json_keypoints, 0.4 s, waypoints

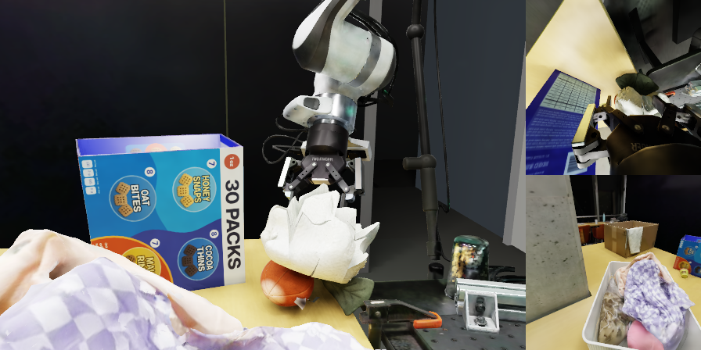R 394 -342 102, 22 53 -82, -89 46 6, 89. Camera 538 471 357, -6 -97 -22, -100 6 0
{"arm": {"points": [368.6, -405.8, 200.0, 442.5, -366.8, 98.2, 346.3, -317.2, 105.1]}}

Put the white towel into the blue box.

{"arm": {"points": [359.8, -420.2, 232.5, 433.9, -382.4, 130.4, 337.7, -332.4, 136.9]}}
